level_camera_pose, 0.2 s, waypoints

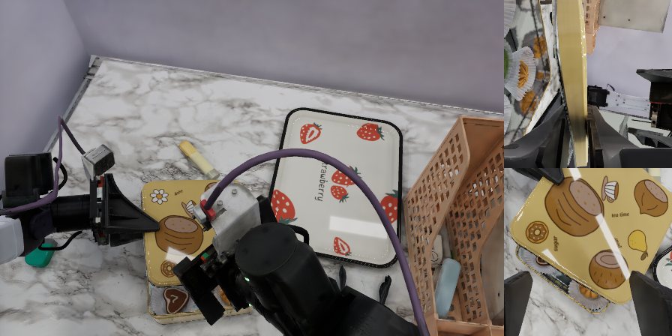R -43 531 195, -60 48 64, 73 0 68, 84. L -163 604 275, 96 20 21, 19 -98 5, 12. Camera 752, 0 84 54, 100 0 0
R489633299440548564573500568084 L459651319596520521519402505012

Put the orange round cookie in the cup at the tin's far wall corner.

R489633299440549564573500568084 L460651314596518519517402506000
